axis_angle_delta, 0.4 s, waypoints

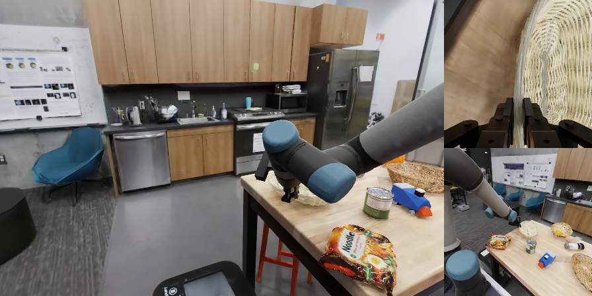R 496 30 59, 29 -55 -78, 37 -69 62, 7. Camera 76 510 399, 84 -45 -30, -48 -88 -2

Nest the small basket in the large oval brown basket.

position: -0.1 0.0 1.4; rotation: 0.12 -0.29 -0.95 0.1; gripper: 0.0
